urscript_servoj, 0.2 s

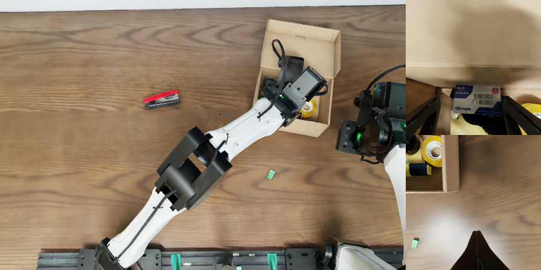R joints -10 74 57 -54 0 3, 272 -297 141, 29 -6 -95, -20 -98 -1, 0. L joints -49 142 116 -28 -25 -29, 453 -168 63, 67 -13 -73, -20 -98 -1, 63. Camera 28 37 895, 33 1 -95, -1 -100 -1
servoj([-0.1795, 1.2981, 0.9953, -0.9500, -0.0002, 0.0474]) # right
rq_move(255) # right
servoj([-0.8576, 2.4715, 2.0238, -0.4888, -0.4309, -0.5100]) # left
rq_move(81) # left

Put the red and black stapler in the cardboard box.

servoj([-0.8588, 2.4635, 2.0531, -0.5278, -0.4367, -0.5193]) # left
rq_move(80) # left
